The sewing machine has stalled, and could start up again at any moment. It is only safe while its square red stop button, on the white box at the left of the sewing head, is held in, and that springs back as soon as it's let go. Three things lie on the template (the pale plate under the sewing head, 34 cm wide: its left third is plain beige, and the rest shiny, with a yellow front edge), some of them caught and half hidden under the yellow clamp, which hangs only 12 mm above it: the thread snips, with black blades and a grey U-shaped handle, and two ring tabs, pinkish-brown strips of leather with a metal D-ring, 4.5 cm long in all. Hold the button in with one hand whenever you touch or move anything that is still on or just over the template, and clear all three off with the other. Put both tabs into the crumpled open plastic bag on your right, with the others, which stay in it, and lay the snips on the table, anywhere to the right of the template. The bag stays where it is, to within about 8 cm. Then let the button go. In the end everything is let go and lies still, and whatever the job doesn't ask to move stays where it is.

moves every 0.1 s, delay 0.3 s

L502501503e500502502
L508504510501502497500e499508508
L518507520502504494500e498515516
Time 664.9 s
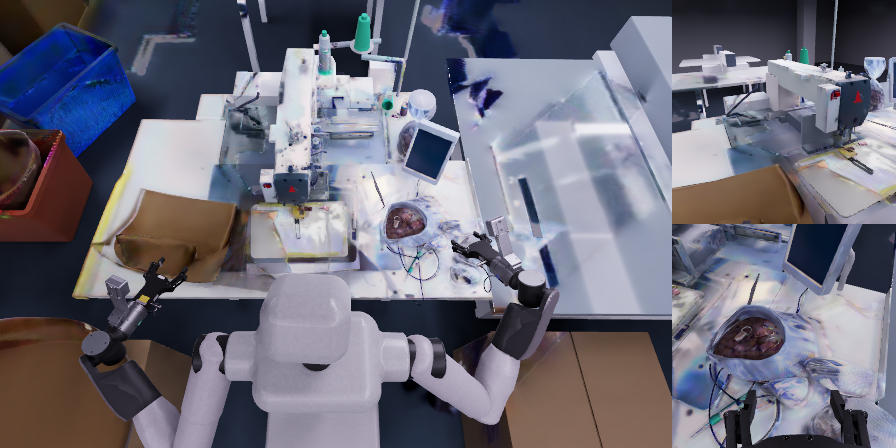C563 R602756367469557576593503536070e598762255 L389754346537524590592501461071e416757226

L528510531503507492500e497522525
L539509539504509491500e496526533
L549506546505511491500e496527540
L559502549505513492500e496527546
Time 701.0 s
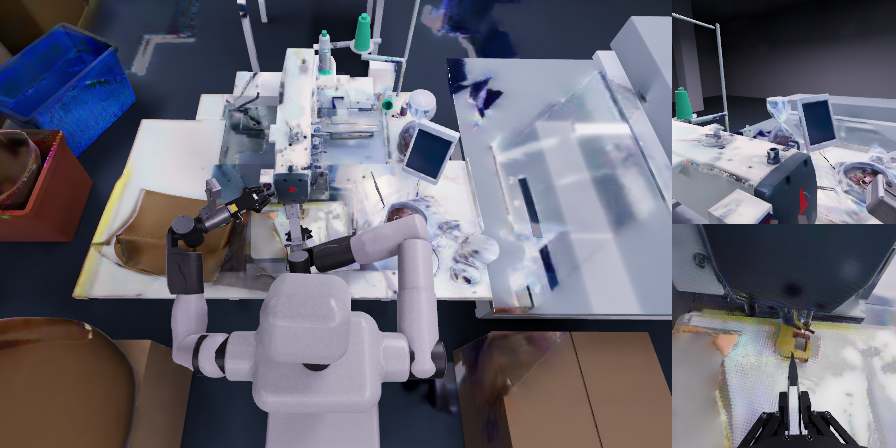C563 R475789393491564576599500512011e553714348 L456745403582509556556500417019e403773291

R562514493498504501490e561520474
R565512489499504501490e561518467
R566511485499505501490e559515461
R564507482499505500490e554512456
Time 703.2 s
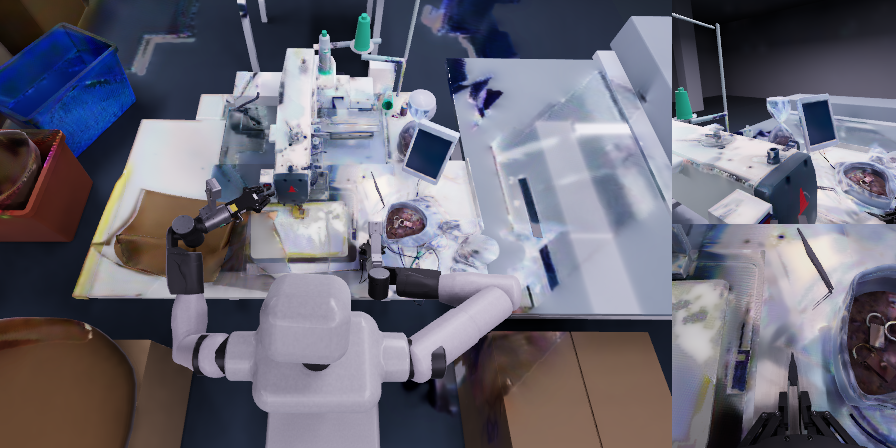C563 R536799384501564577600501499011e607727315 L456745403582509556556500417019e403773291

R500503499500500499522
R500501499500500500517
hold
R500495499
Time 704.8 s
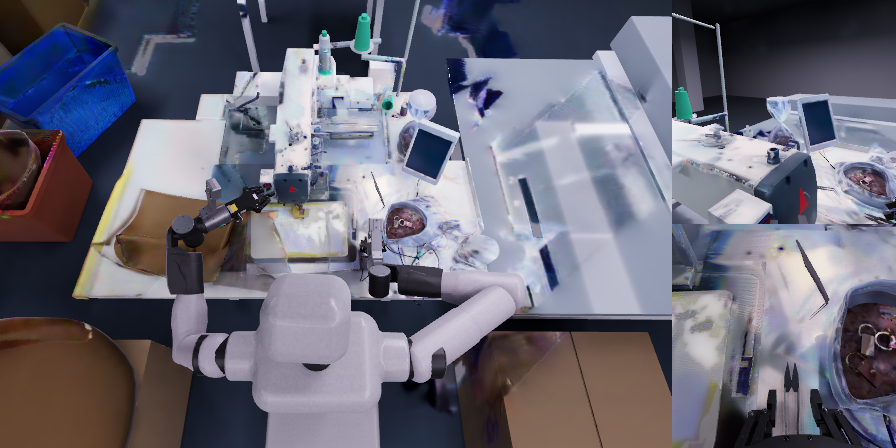C563 R536793384501564577600500499031e608723315 L456745403582509556556500417019e403773291

R500488500500500500507 L507491489
R500486501501500500507 L509491487
R501486501501500500509 L510491486
R501487501500500500505 L510491486
R501487502500500500506 L510491486
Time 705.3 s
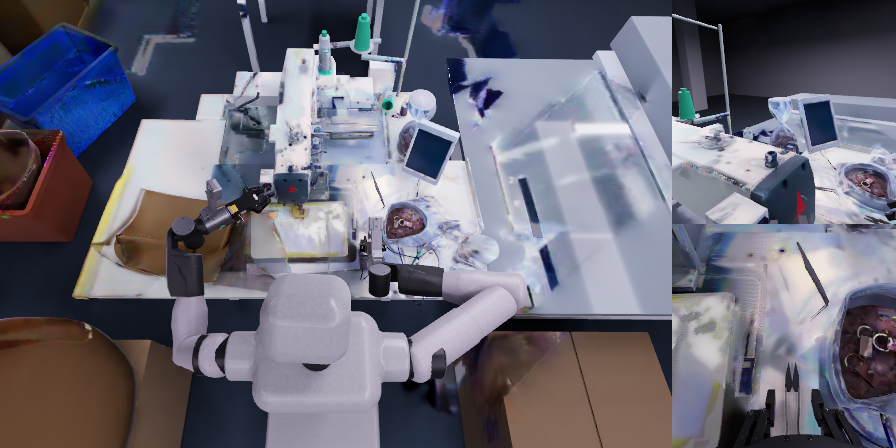C563 R536790383501564576600500499035e609722314 L456743402581509558558500418019e403773290

R501486502501500500505 L510492486
R501491501 L508495490
R501496501e499495502 L505497494
Re499495503 L504498496
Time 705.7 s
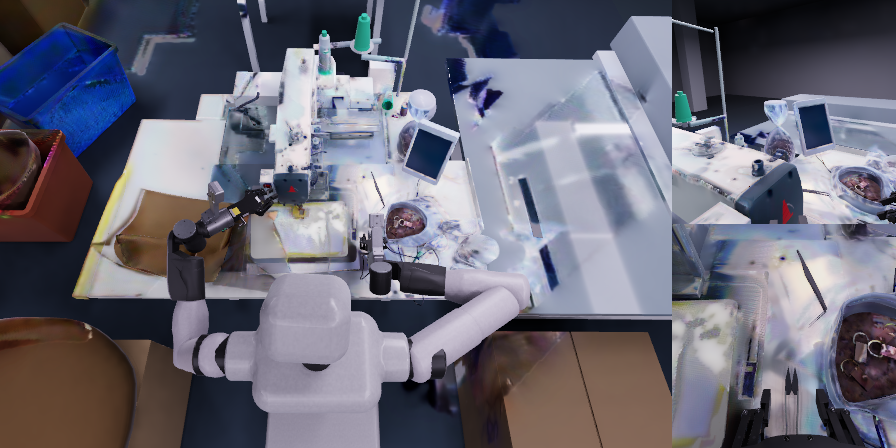C563 R536786383501565576600500499044e610720314 L459740398581509558558500418020e403774288

L504498496
L504499496
L504499496
L503499497
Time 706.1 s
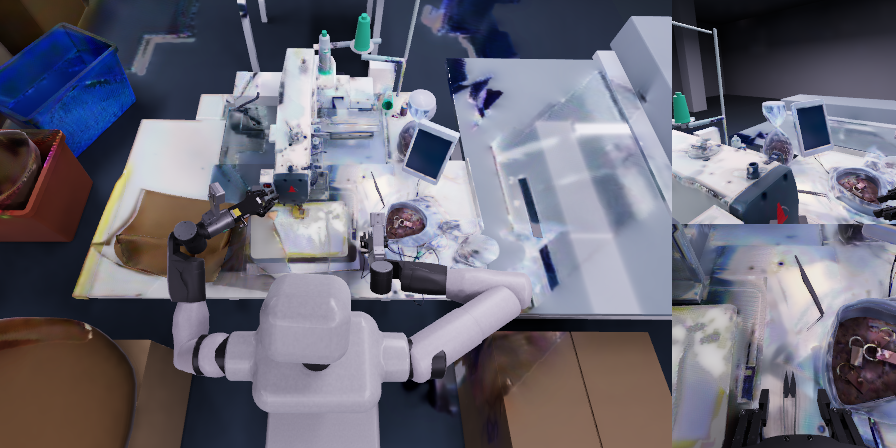C563 R536784384501564577600500499046e610719314 L460740397581509558558500418020e404774287

L502499498
hold
hold
hold
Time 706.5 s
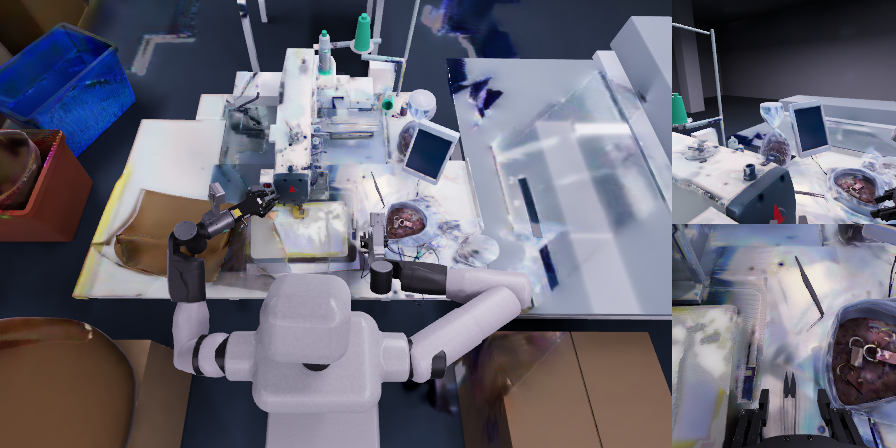C563 R536784384501564577600500499046e610719314 L460739396582509557557500418020e404774287

hold
hold
hold
hold
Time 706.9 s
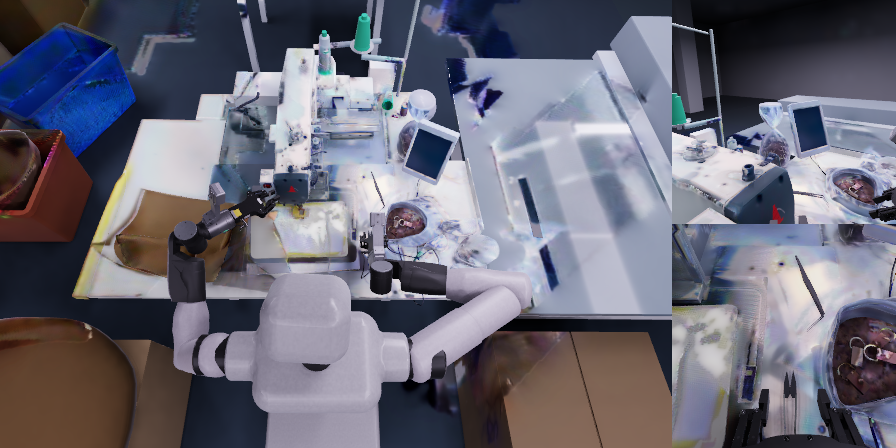C563 R536784384501564577600500499046e610719314 L461739396582509556557500418020e404774287

hold
hold
hold
hold
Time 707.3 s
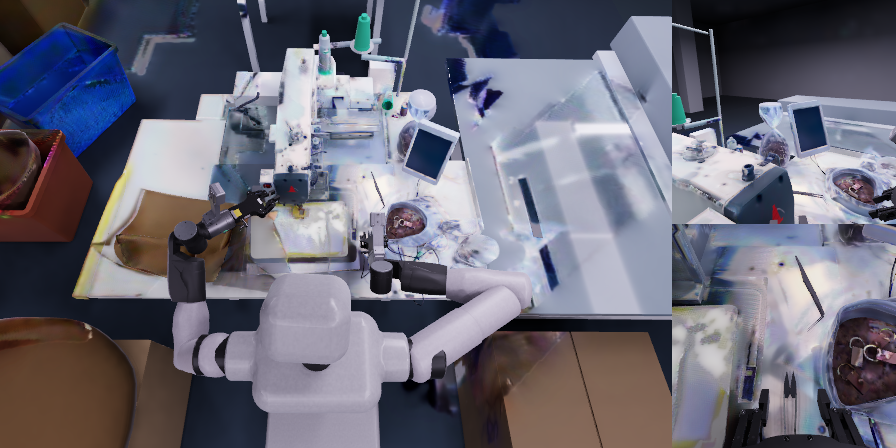C563 R536784384501564577600500499046e610719314 L461739396582509556557500417020e404774287

hold
hold
hold
hold
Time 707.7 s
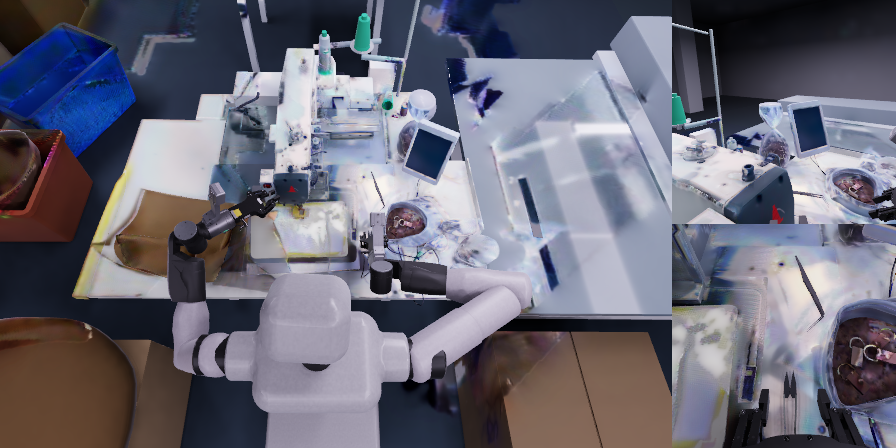C563 R536784384501564577600500499046e610719314 L461739396582509556556500417020e404774287

done
